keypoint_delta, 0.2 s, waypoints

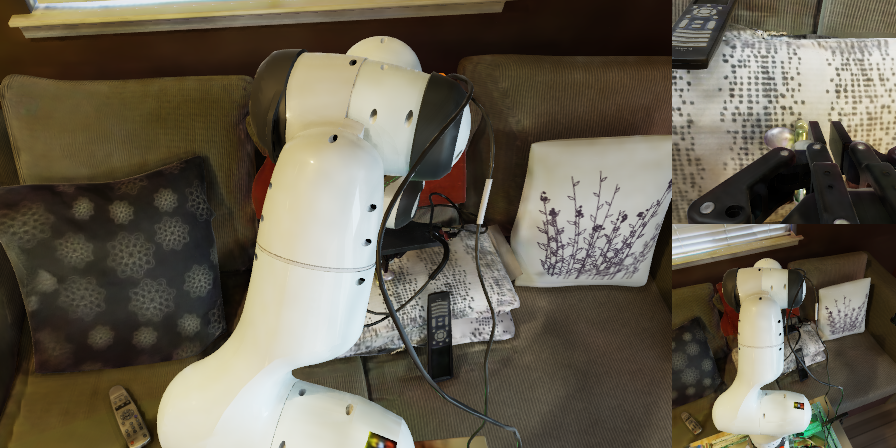R 95 986 707, -2 99 -11, -97 -5 -23, 12. Camera 1260, 0 77 64, 100 0 0

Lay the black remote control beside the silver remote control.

R526500452524503532468501519
